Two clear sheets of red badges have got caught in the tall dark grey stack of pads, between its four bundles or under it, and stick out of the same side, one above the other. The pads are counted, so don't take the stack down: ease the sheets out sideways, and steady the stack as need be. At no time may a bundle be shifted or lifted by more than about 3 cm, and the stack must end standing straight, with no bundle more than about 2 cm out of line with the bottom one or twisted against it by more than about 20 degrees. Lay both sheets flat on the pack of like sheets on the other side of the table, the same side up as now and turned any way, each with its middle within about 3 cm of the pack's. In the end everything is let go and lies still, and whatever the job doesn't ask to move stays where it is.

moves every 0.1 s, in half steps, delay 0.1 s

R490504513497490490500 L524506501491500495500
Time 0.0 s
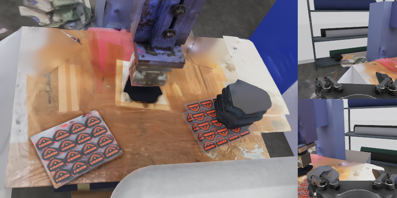C554 R644624353449528582585501552090e644619210 L425623320524526594597500475090e473643205

R479506529492480481500 L551512504482502488500
R470506538489476477500 L565514504478502487500e490460451
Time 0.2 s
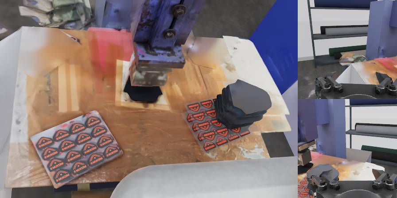C554 R644625354448531579583499556090e647618212 L428623320525529592597495476090e473642204

R470506538491476477500 L563512504478502489500e466404401
R470508536491474477500 L567516502476504489500
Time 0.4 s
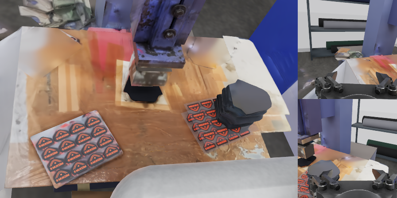C554 R641626358444538574578494562090e655615217 L434624321526534590597489477090e471636198

R470508536489474477500 L568526500472504487500
R470508538489474475500e577438571 L568522500474504487500e435352429
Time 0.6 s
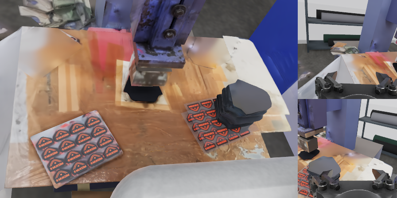C554 R639626361442545568572490569090e663611223 L440625322528540587596482477090e466623187

R470508538489474475500e572434576 L570522497474504487500e436358454
R470508538491476475500 L566520498476504487500
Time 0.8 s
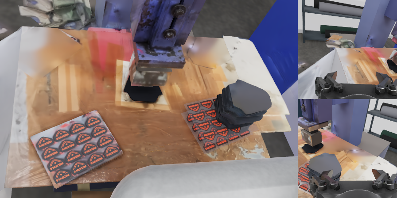C554 R636627365440553561565488575090e670605230 L447627322531545583594475479090e459609181

R470506536491476477500 L566518500476504487500
R470508536489474477500 L564516500476504487500e436392506
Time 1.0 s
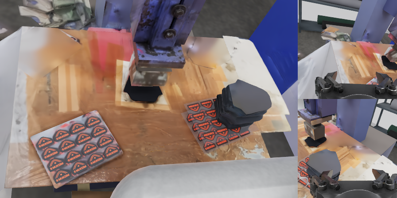C554 R634628369440559554558485580090e676600238 L453629322534550579593468480090e453597179

R472508538489474475500e546432595 L566516500476504489500e438398518
R470506534491474475500e536432594 L563516500478504489500
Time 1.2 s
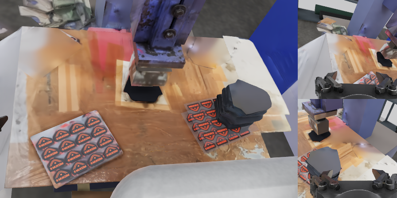C554 R631629372441566547550484585090e681594247 L460630322537555575591462483090e447587180

R471508530491474475500 L564514500478504489500
R470506518489476477500 L564514500478502487500e441434544
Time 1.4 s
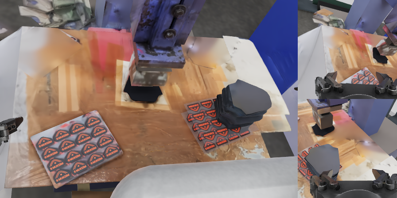C554 R629630375444573539541483590090e684588256 L466631323541559570589456485090e441580183

R469504510489476477500 L566514500478504487500e440442550
R468502500491474477500 L563516500478504489500
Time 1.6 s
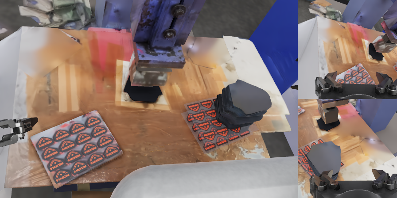C554 R627631376447579532532484593090e685584264 L472633323544562565586450489090e435574188

R467502496491476477500 L563514502478504489500
R467502492491476477500 L565512502478504487500e445484563
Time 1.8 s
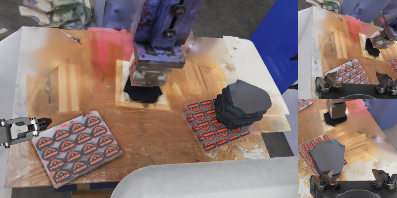C554 R624631376451584524522485596090e686581271 L479634323547565560584446493090e429571194

R467502490491474477500 L565512502478502487500e448488567
R467502490491476477500 L561512503478502487500
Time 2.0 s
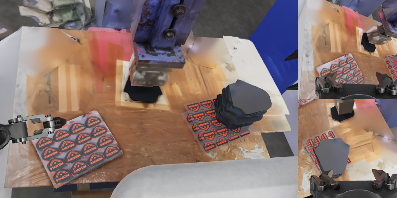C554 R621632375457588518513487598090e686578277 L485636324551567554581441497090e424570200

R467502492491476477500 L563512502480504486500
R469500492491476479500 L555512503482502488500
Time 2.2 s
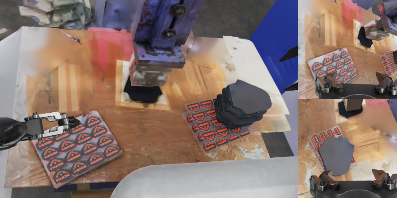C554 R619632374463592511504490599090e685575284 L492637324555568548577437501090e419570208

R473500493494480483500 L545510503485502490500
R479500495494486487500 L535508504487502494500
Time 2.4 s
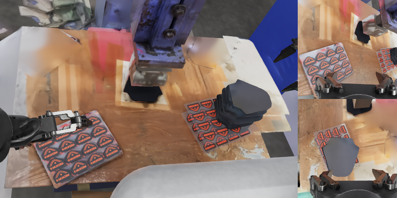C554 R616633373469595505496493600090e684572290 L497638324559569543574433505090e415571214

R488494499497492492500 L519504504494500497500e489518526
R490492501499492492500 L516502502494500497500e492516519
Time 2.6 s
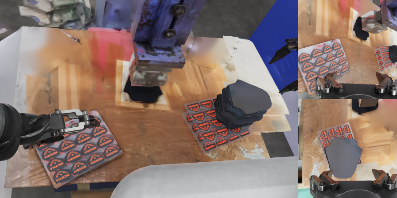C554 R614633372472596502492495600090e683568294 L500639324560569540573432507090e413572219

R492498497497492492500 L520502502493500495500
R492500497497492492500 L519504504493500495500
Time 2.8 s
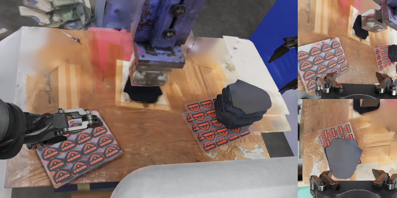C554 R613633372474597501489496599090e682566295 L502639324561569539572431509090e412573221

R492498499499492494500 L514504500494500497500
R494498497499494494500 L510504501
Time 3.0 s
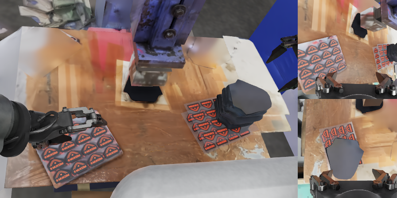C554 R613633372477597500487497599090e681563297 L504639325562569537571430510090e411573223

R494500497497496494500 L510504501498500498500
R494500497498496496500 L512504499496500497500
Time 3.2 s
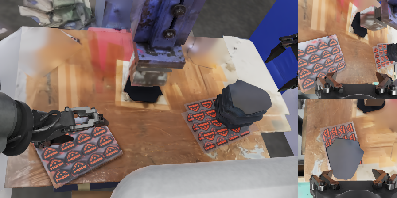C554 R612632372478598499485498599090e680562298 L505639325562569537571430511090e411573225

R496500497498496496500 L510504499496500497500
R496500497498496496500e491464507 L508504501496500497500
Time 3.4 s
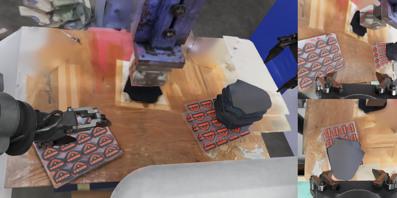C554 R611633371480598498484499599090e680560300 L506640325563569535570430512090e410574226

Re492464503 L506502501
R502496504
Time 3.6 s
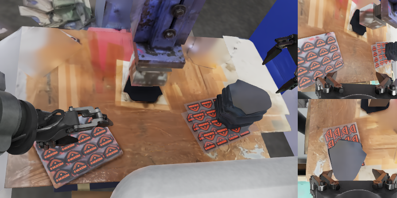C554 R611633371480598496483500598090e679558300 L507640325564568535569429512090e410574227

R502496504
hold
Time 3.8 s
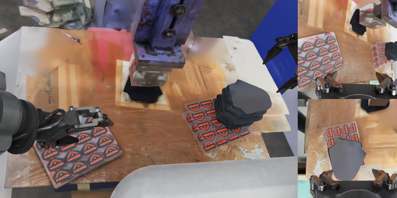C554 R611633371481598497482500598090e679556300 L507640325564568534569429513090e410574228

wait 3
R483508490503490492491 L526514511500498498492
R463514480506482483491 L549526522501496494492
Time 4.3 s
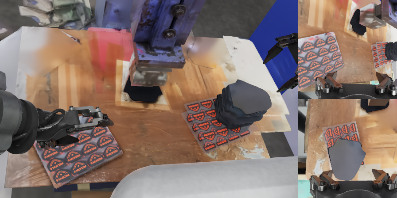C554 R611633371482598497481499598089e678555301 L508640326564568535569429513089e409574229

R465514476506482483494 L548522514501498494495
R465516476506482483490e471440524 L546524514501498494491
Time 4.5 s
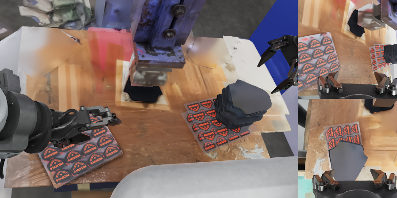C554 R607634369488599499475498597082e677552303 L513643328565567536567427514083e408574236

R461518475506480481491e460424531 L555526523503498492492
R471510477504484481494 L546524514501498494494
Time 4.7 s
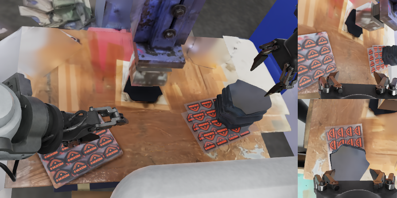C554 R603636367493600500470497595077e674547305 L518645330566565538565425514078e407575242

R469512480506482483490 L544524517499498494491
R463518476506480481491 L555526521501496492492e502498595
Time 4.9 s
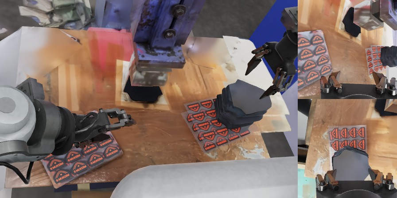C554 R600637365499600502464498593073e670541309 L523648332567563539563424514074e406576250

R467516476504482483493e439428532 L544524517501498494494e504492582
R469522480504484487493e437430530 L540526517501498496490
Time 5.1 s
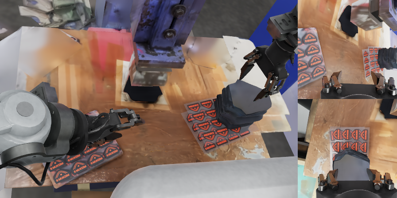C554 R596639363504600504458498591066e665536312 L528650335569561540560422515069e407577259

R476528483504486485495 L552526528503496494492
R480524482502490488500 L546524516501498496495
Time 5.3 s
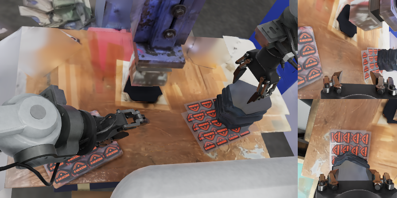C554 R593641362508599507454498589063e660530315 L533653337569559542559420516063e408577267

R482534484499494494500 L544524517501498494491e522502582
R484546488e465488527 L553526524503496492491e532502597
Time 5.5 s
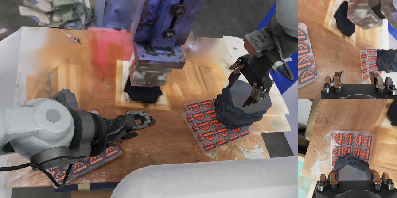C554 R591643361512599508451499587061e656528318 L538655339570557543557419516060e410578276

R491542489e466484520 L541524519501498496494
R501544492 L543524519501498496491
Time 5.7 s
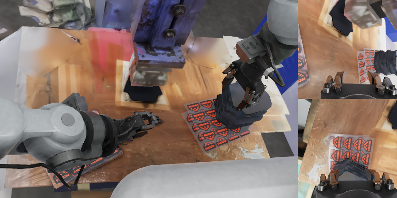C554 R590648360511599508451499587061e653528321 L543657341571555545554418516053e413579285

R500554496 L554526526503496494492
R503548492 L547522518501498494494e541512571
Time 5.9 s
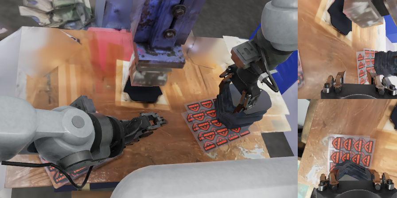C554 R589652360511599508451498587061e651527323 L548660344571554546553417516049e416581292

R505544493e472492518 L543522521501496494491e543508567
R506540499e468486516 L543524525503496494492
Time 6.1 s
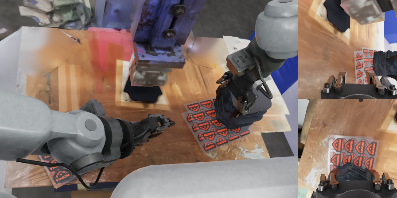C554 R589657359511599508451499587061e649529325 L553662346572551547550415516044e420583299

R512536501 L543524519501498494495
R506522499 L524512515e526506533
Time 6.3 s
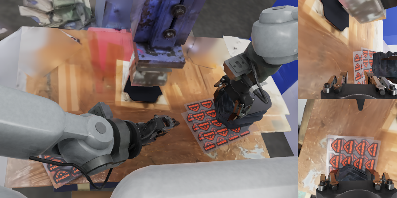C554 R590660360512599508451499587061e647527327 L557665348572550548548414516039e424585304

R506514499e478484505 L520506514502498498492e526498531
R506510503e474474501 L522508513504498498492
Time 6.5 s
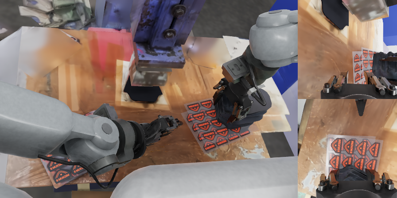C554 R590662360512599507451500587061e645527328 L560666349572549549547413517037e427587307

R513506504 L521510509501498496494
R508504503 L517508508
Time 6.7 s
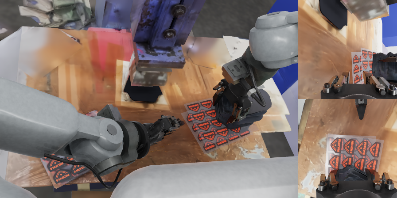C554 R591663360512599507451500587061e643525328 L562667350573548550546413516032e430588310

R506504503e478480499 L515504510
R505504505e472476499 L513500508e516500516
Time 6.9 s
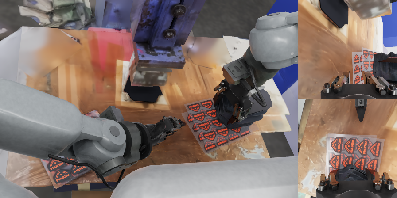C554 R591664360511599507451500587061e642524328 L564668351573547550546413517031e431589311

R509502505 L511500507502498498500e514498514
R507502505 L509502507
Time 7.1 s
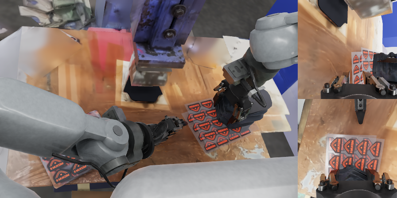C554 R592664360512599507451500587061e640522328 L565669351573547550545412517031e432590312

R504502503e478482499 L509504505
R504502503e472478499 L509502505502500498500
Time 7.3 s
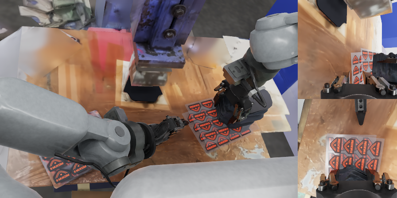C554 R592665360511599507451500587061e639522328 L566669352573547551545412517031e434590313

R506500503 L507500505
R504500503 L504500503
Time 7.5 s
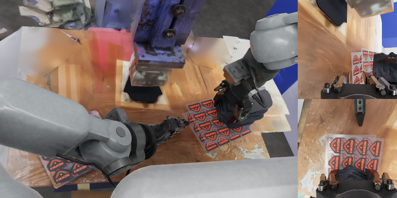C554 R592665360512599507451500587061e636520328 L566670352573546551544412516031e434590314

L502496504
L502494502
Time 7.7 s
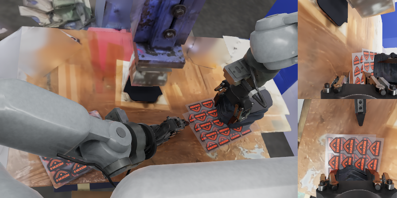C554 R592665360512599507451500587061e636519328 L567670352573546551544412516031e434591314

L502494502
L502494502
L502496502
hold
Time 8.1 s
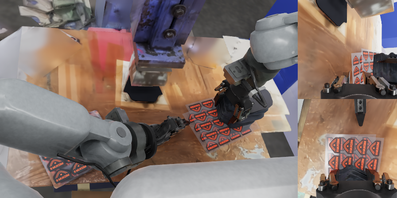C554 R593665361512599507451500587061e636519328 L567670352573546551544412516031e434591314

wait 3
L513500504
L527500507498498498500
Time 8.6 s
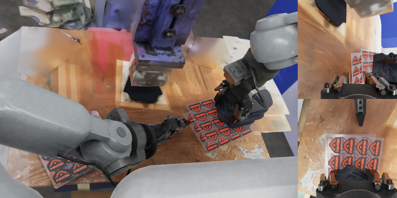C554 R593665361512599507451500587061e636519328 L567669353573545551544412516031e435591314

L531502510
L531504508
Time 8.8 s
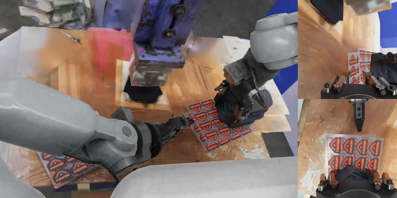C554 R593665361512599507451500587061e636519328 L571669353573545551543411516031e437592316

L530504510
L530504510
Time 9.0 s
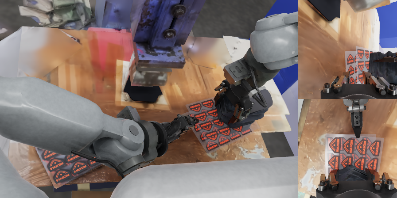C554 R593665361512599507451500587061e636519328 L574669354573545551543411517031e440593318

L530504510498498500500
L531504510
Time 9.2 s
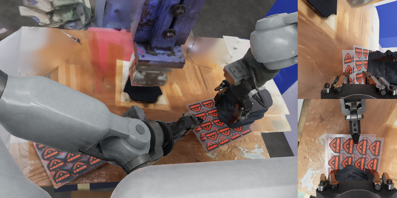C554 R593665361512599507451500587061e636519328 L577669355573545551543411517031e442595320

L519500506498498498484
L504496503498498500484e497510494
